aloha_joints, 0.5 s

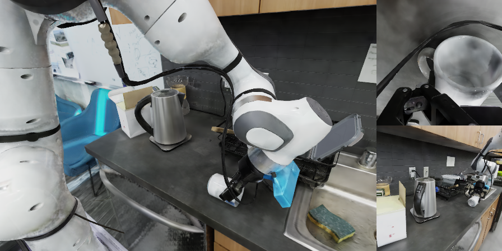R joints -26 12 -19 -130 28 115 -154, 358 -242 39, 0 51 -86, -100 0 0, 73. Camera -56 -413 500, 71 52 -47, 56 -82 -6
[-0.454, 0.208, -0.333, -2.270, 0.482, 2.010, -2.686, 0.82]

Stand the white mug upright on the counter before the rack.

[-0.371, -0.039, -0.301, -2.472, 0.218, 2.289, -2.414, 0.37]
